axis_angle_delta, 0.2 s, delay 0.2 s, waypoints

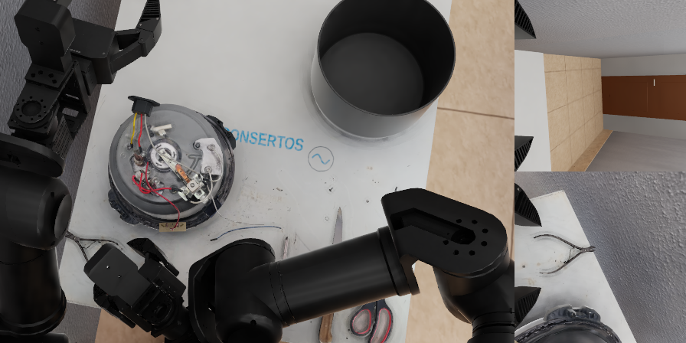R 233 217 51, 29 59 -76, 86 -50 -6, 65. L 581 231 290, 95 -14 -26, -15 -99 0, 94. Camera 206 -1 1023, 21 3 -98, 15 -99 0

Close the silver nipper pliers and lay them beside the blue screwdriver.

right position: 0.6 1.5 -0.2; rotation: 0.21 -0.68 0.70 3.4; gripper: 6.6
